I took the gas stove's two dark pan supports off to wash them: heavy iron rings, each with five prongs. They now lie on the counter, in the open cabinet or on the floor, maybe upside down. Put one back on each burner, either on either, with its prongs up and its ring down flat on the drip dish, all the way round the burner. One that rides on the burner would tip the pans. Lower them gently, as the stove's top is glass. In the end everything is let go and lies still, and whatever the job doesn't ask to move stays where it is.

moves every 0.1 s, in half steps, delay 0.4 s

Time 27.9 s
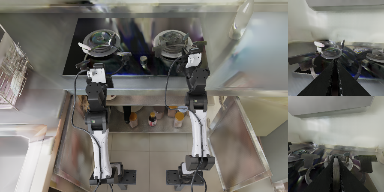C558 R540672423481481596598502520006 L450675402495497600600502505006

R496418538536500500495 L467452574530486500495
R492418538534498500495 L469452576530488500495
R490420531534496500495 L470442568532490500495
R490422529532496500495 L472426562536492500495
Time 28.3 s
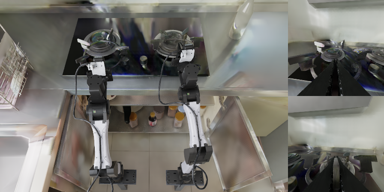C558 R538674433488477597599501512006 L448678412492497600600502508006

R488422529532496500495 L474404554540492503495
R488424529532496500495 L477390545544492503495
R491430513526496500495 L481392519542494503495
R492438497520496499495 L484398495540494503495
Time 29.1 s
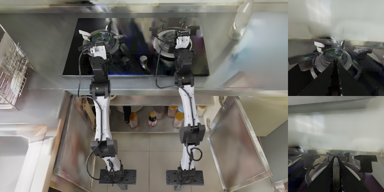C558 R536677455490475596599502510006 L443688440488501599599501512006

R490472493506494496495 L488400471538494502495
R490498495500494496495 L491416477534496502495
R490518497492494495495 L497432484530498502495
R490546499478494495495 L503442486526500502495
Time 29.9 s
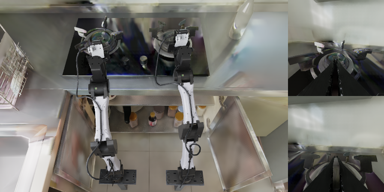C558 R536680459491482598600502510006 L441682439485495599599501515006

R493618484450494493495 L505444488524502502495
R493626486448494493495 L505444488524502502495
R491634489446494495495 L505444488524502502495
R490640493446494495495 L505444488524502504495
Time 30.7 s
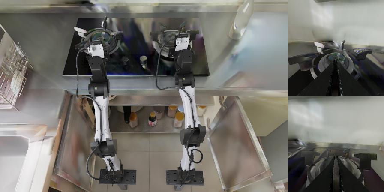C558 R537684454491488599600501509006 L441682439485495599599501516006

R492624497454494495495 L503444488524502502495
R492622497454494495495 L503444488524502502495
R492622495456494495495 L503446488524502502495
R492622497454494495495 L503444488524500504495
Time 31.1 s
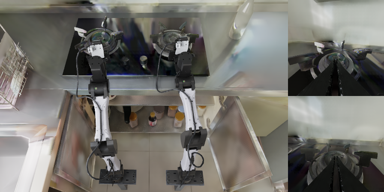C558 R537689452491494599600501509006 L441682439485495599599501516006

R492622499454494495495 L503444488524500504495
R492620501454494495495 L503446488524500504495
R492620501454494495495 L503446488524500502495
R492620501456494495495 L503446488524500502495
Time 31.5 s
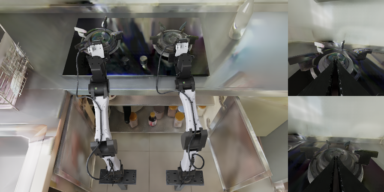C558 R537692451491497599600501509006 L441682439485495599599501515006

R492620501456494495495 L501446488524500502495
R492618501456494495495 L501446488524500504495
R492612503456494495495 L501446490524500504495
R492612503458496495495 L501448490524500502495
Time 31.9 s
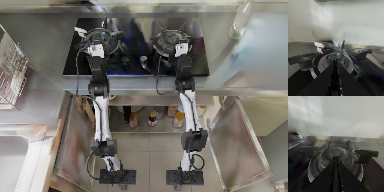C558 R537693451491497600600501510006 L441682439485495599599501515006

R492608503458496497495 L503450492524500502495
R494606504458496497495 L500452494524500502495
R496598506462496498495 L500452496522500501495
R494594506462496498495 L500454496522500501495
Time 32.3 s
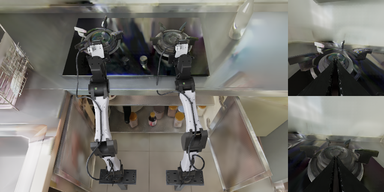C558 R537694450490498600600500510006 L441681438485494599599501515006

R494592506464496498495 L500454498522500501495
R496590504464496498495 L500454498522500503495
R496588504466496498495 L500454496522500503495
R496588504466498498495 L500454496522500501495
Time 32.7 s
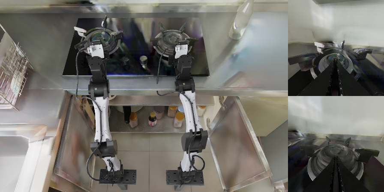C558 R537696450490500600600500510006 L441681438485494599599501515006

R496586504466498498495 L500454496522500501495
R496586506466498498495 L500454496522500501495
R494586506466498498495 L500454496522500501495
R496556504466498498540 L497464510522502503495
R498526502466498498540 L494474524522504505495
R502490502472500498540 L492482534522506505495
R509452481498502500529 L488484563522506505495
R513460459510504501522 L486492591520504503495
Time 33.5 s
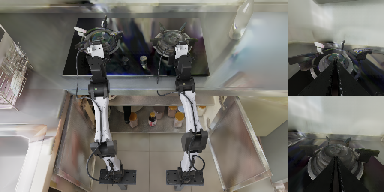C558 R537697450490502599599500510011 L441681438485494599599501515006

R515482461510504501508 L488496593518502503495
R518450443520504501500 L491508578516502503495
R519406427532504502500 L493510548514502503495
R519396425536504504500 L494494528518500503495
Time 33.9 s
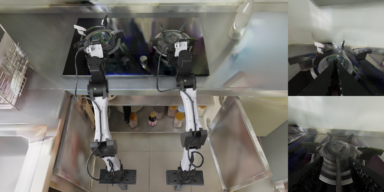C558 R536696450487513598599501513063 L440679438487491599599501513006

R519386417530504502500 L494494524520500503495
R519392415520506501500 L494504526518500503495
R519412423512506501500 L492506524516500503495
R521426417502506500500 L493504522516500503495
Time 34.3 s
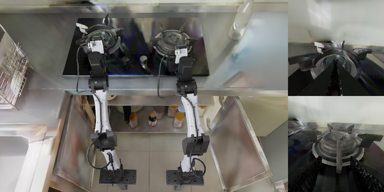C558 R537703441487519597599501513071 L439685449488493599599501512006

R522428409498506500500 L493498520520500503495
R522432411496506500500 L493490516522500503495
R518444431 L493508516514500503495
R515460457 L493526514504500502495
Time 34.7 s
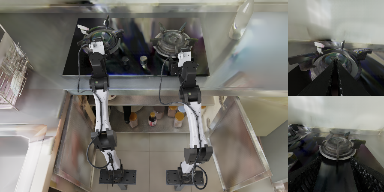C558 R538693430487514598599501513071 L439690451488495599599501512006

R514474477504506500500 L493540514496500500495
R513476489506506498500 L497532510
R513468489508506499500 L499548510486500499495
R513466491510506501500 L499566510478500499495
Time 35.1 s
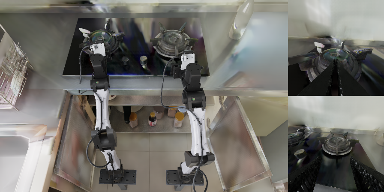C558 R539687420487518597599501513071 L439696453488498599599501512006

R511466491510504501500 L499578510472500496495
R510470493508504501500 L499588508468500496495
R506478494506504500500 L499598508462500496495
R504486498 L499604508460500495495
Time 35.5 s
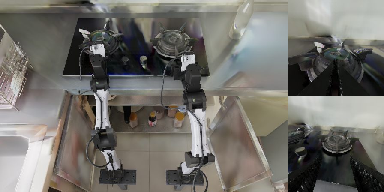C558 R539688419487520597599501513071 L438697454488498599599501512006

L499608510458500495495
L499606510456500495495
L499604508456500495495
L499610508456500495495
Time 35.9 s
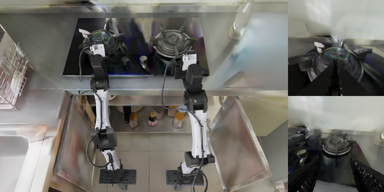C558 R540684418488517598599501512071 L438697453488498599599501512006

L499610510456500495495
L499618510454500495495
L499618510454500495495
L499618510454500495495
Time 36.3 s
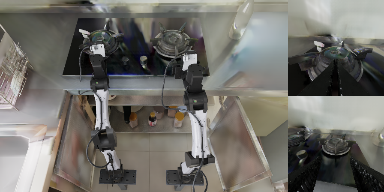C558 R541684418489516598599501511071 L438698453488500599599501512006

L499618510454500495495
L499618510454500495495
L497618510454500495495
L499618510454500495495
L499618510454500495495
L499618510454500495495
L499618510454500495495
L499588508454500495540
L500560504454500495540
L499546508454500495540
L496604534436500492528
L493698578416500491522
L488774619403500488508
L485818641393500487500
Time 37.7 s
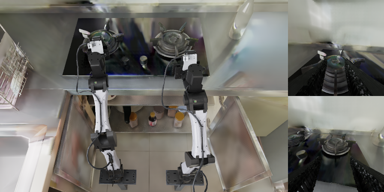C558 R541684418489516598599501511071 L439679446488487598599501513048

L485810637399500487500
L486788625406500490500
L489772616412500490500
L489754604416500491500
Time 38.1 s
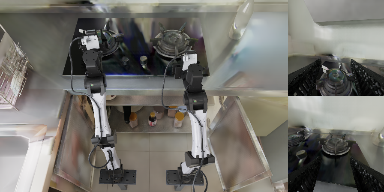C558 R541684418489517598599501511071 L440659437488476596599501513072

L491724584426500491500
L493676554440500492500
L498616506462500496500
L504558468482500499500
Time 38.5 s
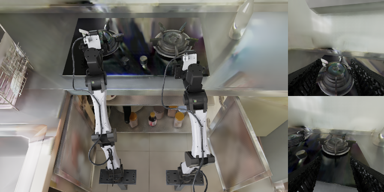C558 R541684418489517598599501511071 L439672445487489599599501513072

L508510430502500500500
L513436397526500504500
L510420404528500504500
L510410406520500503500
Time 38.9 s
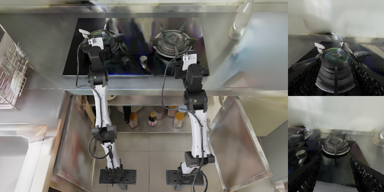C558 R541684418489517598599501511071 L438697455487513598599502512072

L510426406508500501500
L512454405494500500500
L512472415488500499500
L509482418484500499500
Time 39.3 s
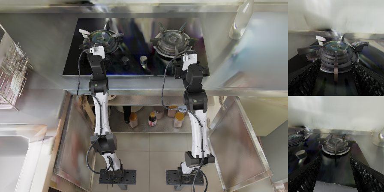C558 R541684418489517598599501511071 L439699446488511599599501512072

L507488424482500497500
L507490426482500497500
L509488428484500499500
L510486431486500499500
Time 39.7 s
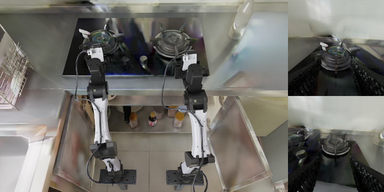C558 R541684418489517598599501511071 L440688436488504599599501512072

L508486434488500499500
L506488436488500499500
L506488438488500499500
L508486438488500497500
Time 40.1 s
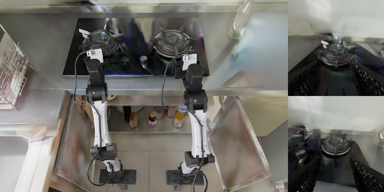C558 R541684418489517598599501511071 L441687431488509599599502512072

L508486440490500497500
L505492446490500499500
L505500454490500499500
L505498456492500499500
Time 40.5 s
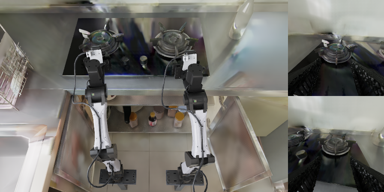C558 R541684418489517598599501511071 L441686428487512599599502512072

L505494456494500500500
L505492456494500500500
L505492458494500500500
L504494462
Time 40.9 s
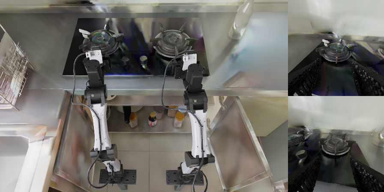C558 R541684418489517598599501511071 L441685426487513598599502512072

L504498472
L503510488494500500500
L500516502492500499500
L499518508494500500500
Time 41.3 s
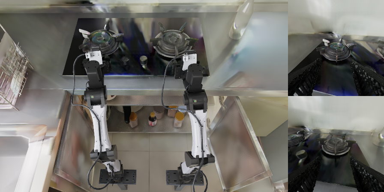C558 R541684418489517598599501511071 L442684423487513598599502513072

L499512510
L499508510
L499508510
L499508510
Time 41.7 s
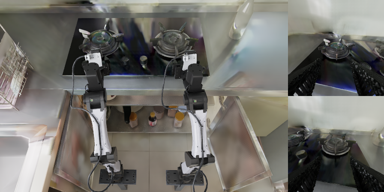C558 R541684418489517598599501511071 L442683419487515598599502513072

L499508510
L499508510
L499508510
L499508510
L499506508
L500504506
L500502504
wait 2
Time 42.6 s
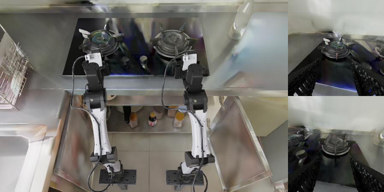C558 R541684418489517598599501511071 L442684419487516598599502513072

L500496500
L500494500
L500496500
hold
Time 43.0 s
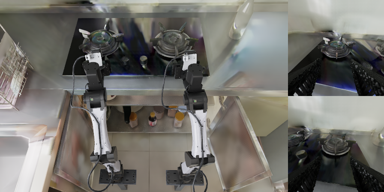C558 R541684418489517598599501511071 L442685420487517598599502513072

hold
hold
hold
hold
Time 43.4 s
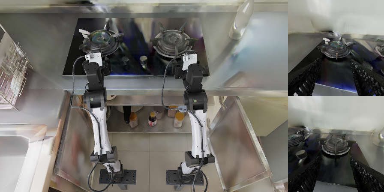C558 R541684418489517598599501511071 L442685420487516598599502512072

hold
hold
hold
hold
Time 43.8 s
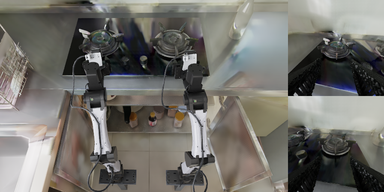C558 R541684418489517598599501511071 L442684420487516598599502512072

hold
hold
hold
hold
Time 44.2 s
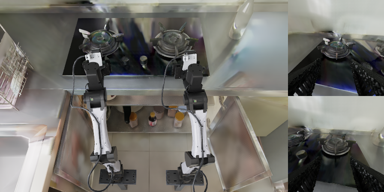C558 R541684418489517598599501511071 L442684420487516598599502512072

hold
hold
hold
hold
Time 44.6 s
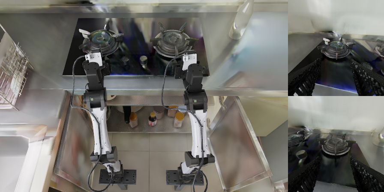C558 R541684418489517598599501511071 L442684420487516598599502512072

done
